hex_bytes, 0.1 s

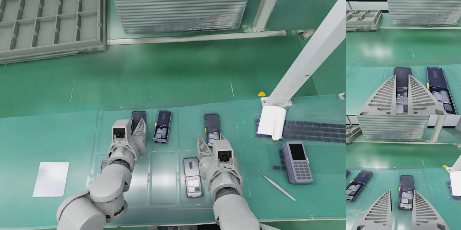R 91 676 203, -3 66 75, 100 0 4, 56. L -164 704 276, 0 64 77, 100 0 1, 27. Camera 732, -5 92 39, 100 5 0

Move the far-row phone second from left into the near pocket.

80D8218527FB80880788A8298047DE800800800C40
